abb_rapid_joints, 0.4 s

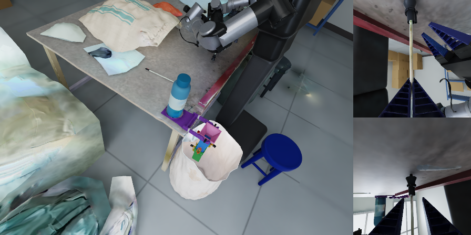R joints -64 -13 63 -26 -113 86 -32, 264 16 71, -54 51 -67, -71 -70 4, 36. L joints -34 45 -35 -90 108 83 1, 236 51 177, -41 -71 -57, 87 -50 0, 5. Camera -246 1158 868, 29 -51 -81, -72 -67 17
T_ROB_R: MoveAbsJ [-64.2,-13.4,63.3,-26.2,-113.3,85.5,-32.3], vmax, fine, tool0;
T_ROB_R: g_MoveTo 36.4;
T_ROB_L: MoveAbsJ [-33.5,45.4,-34.7,-90.1,108.0,83.4,1.4], vmax, fine, tool0;
T_ROB_L: g_MoveTo 5.4;

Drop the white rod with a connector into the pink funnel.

T_ROB_R: MoveAbsJ [-64.2,-13.4,62.4,-26.6,-112.5,85.9,-32.2], vmax, fine, tool0;
T_ROB_R: g_MoveTo 37.1;
T_ROB_L: g_MoveTo 0.0;
